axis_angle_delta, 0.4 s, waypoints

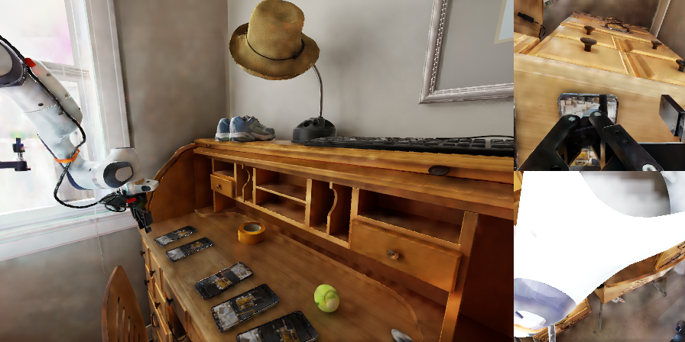R 591 227 237, 14 -1 -99, 0 100 -1, 51. Camera 232 -642 638, 78 60 -19, 61 -79 0

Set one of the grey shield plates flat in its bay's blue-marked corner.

position: 5.1 -3.6 -2.1; rotation: -0.03 0.42 0.91 19.5; gripper: 5.0
